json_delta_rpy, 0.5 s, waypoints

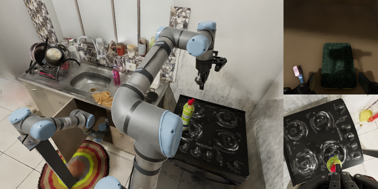R 615 -493 1086, -2 -18 -98, -100 10 1, 0. L 667 376 35, 57 23 -79, 37 -93 0, 88. Camera -116 -616 1628, 62 43 -66, 57 -82 0

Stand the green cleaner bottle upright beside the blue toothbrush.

{"right": {"position": {"x": 0.0, "y": 0.0, "z": 0.1}, "rotation": {"roll": 0.0, "pitch": 0.1, "yaw": 0.1}}, "left": {"position": {"x": -16.2, "y": -0.7, "z": 36.4}, "rotation": {"roll": 0.5, "pitch": -1.5, "yaw": 1.5}}}
